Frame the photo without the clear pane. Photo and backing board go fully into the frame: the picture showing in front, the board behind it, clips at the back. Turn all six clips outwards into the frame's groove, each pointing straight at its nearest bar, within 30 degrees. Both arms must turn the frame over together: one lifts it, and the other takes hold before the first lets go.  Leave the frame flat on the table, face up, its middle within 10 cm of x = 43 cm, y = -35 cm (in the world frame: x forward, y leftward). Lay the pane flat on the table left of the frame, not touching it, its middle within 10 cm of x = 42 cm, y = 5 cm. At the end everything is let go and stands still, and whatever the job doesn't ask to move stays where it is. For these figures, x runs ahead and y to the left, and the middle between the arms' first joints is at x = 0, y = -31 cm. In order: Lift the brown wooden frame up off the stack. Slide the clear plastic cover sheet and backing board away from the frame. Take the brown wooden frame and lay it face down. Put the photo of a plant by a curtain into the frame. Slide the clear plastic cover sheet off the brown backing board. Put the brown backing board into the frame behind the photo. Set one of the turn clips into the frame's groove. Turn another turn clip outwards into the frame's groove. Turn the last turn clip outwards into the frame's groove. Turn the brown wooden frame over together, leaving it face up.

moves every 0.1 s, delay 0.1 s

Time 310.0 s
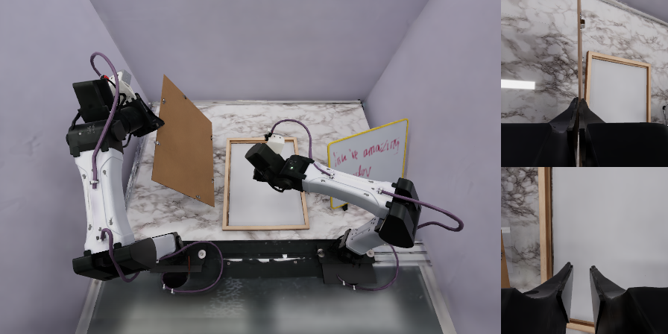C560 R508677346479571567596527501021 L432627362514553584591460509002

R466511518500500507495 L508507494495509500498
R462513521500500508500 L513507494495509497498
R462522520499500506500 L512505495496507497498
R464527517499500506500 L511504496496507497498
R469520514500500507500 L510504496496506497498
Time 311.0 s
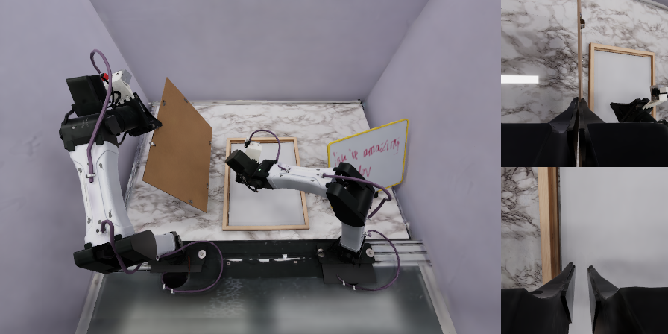C560 R492701354479574564596527501016 L432628361520556580592461504002

R481502506502500506500
R481502505502500506500
R482504504501500505500
R483503503501500505500
R483501503501500505500
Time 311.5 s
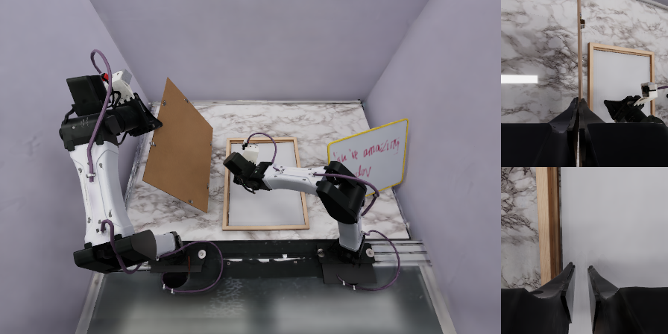C560 R490704355478574564596528500016 L433628361520556580592461504002

R483500503501500505500
R483500503501500505500
R484499502501500505500
R485497502501500505500
R487495501501500505500
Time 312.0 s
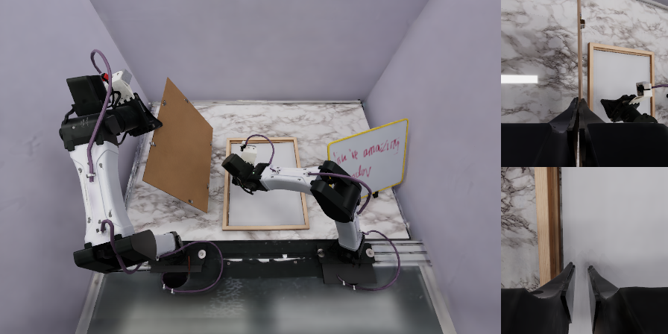C560 R488707355478574564596528500016 L433628361520556580592461504002

R487494501501500505500
R488494501501500504500
R488494501501500504500
R490495501501500504500
R494497501
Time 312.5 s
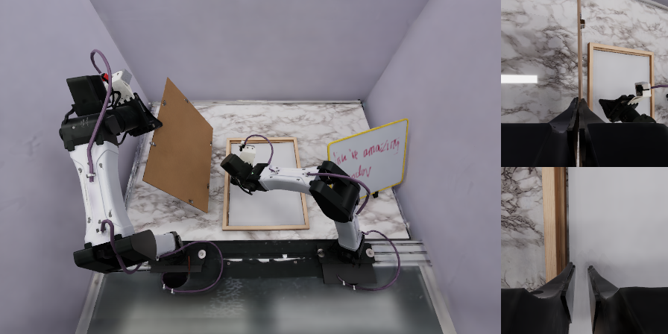C560 R486706356477572565595530501016 L433628361520556580592461504002

R497499500
hold
hold
hold
hold
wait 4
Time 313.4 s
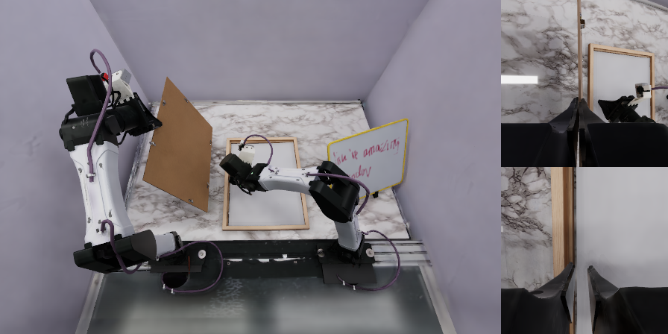C560 R485705356475572565595532501016 L432628361520556580592461504002

R499505499
R498509499499499499500
R497512499
R498509499
R497506500
R496504500
R496505500
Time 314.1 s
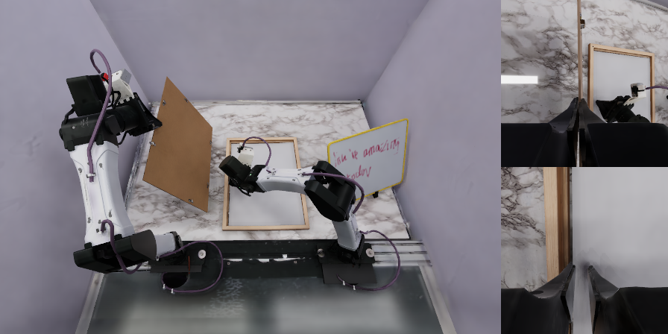C560 R484709355475573564595531501016 L432628361520556580592461504002

R497506500
R498506500
R498503501
R499502501
hold
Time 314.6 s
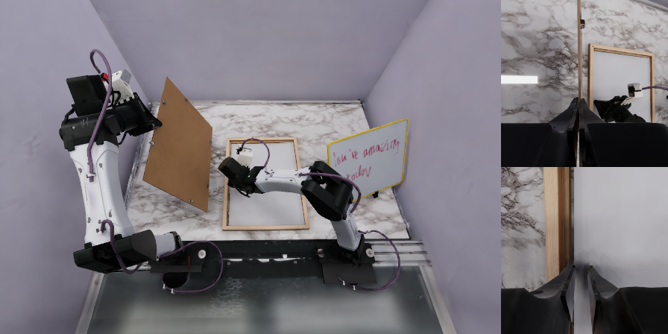C560 R483711355475573564595531501016 L432628361520556580592461504002

hold
hold
R500502500
R500504500
R500505500
R500507499
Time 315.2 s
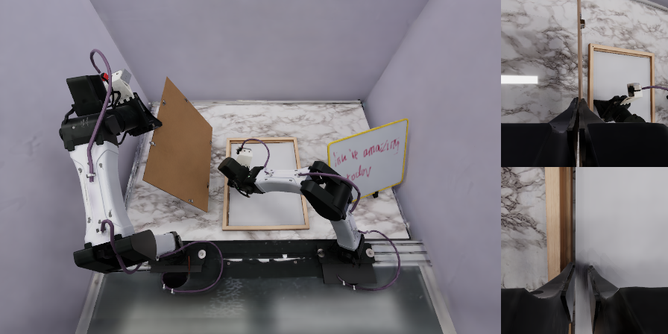C560 R483712355475572564595532501016 L432628361520556580592461504002

R501506499
R502506499
R502505499
R503505499
R503506498
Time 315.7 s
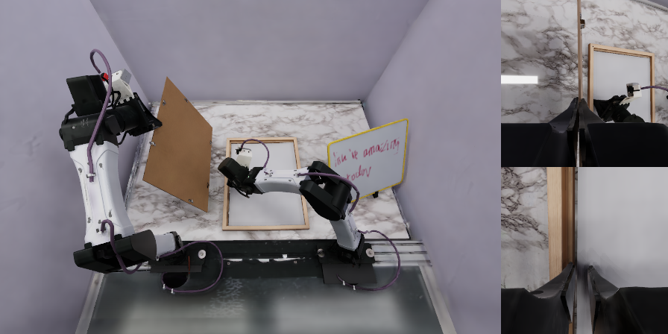C560 R482712356474572565594533501016 L432628361520556580592461504002

R503505498
R503505498
R503505498
R503505499
R503505498
R503505498
R503505499
R503505499
R503504499499499499484
R503504499499499499484
R502504498499499499491
R503504498499499498492
R503504498499499498492
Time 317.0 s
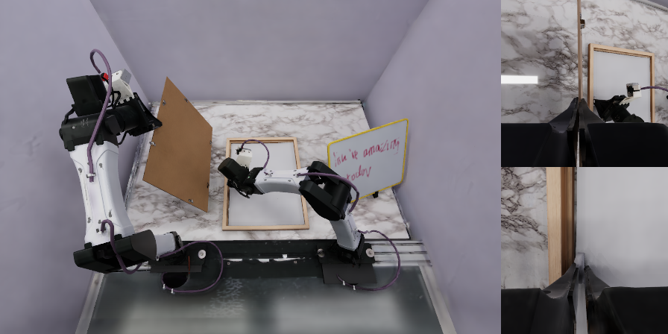C560 R482712356474571565594533501009 L432628361520556580592461504002

R503504498499499498492
R503504498
R503504498
R503504498
R503503498
R503503498
R503503498
R503503498
R503504498
R503503498
R503503498
R503503498
R503503498
R503503498
R502500498
R502497499
R502493499
R502489499
R501487499
R500484499
R499482499
R497480500
R497480500
R496480501
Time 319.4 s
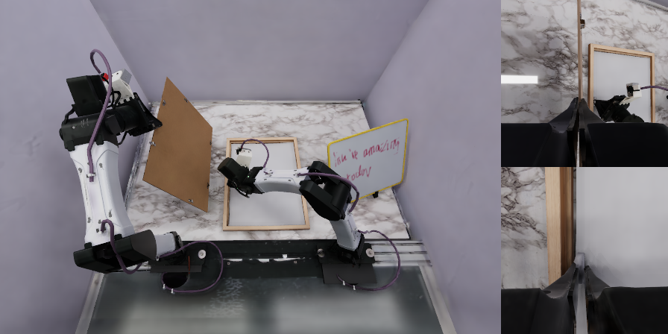C560 R483712355475573564595532501009 L432628361520556580592461505002

R496481501
R495480502
R495480502
R495480502
R495481503
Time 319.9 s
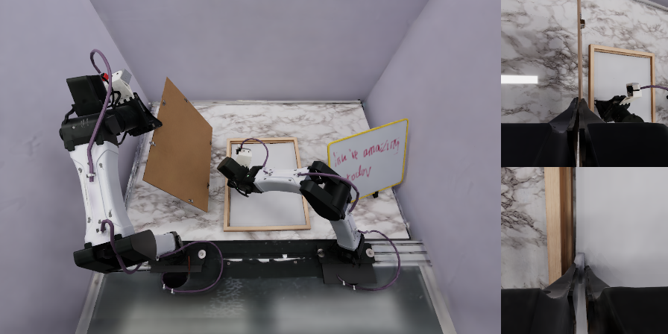C560 R483712355477574563596529501009 L432628361520556580592461505002

R494482504502500503492
R493482505503500504492
R492483505503501505492
R493484505503501505492
R493485505503501505492
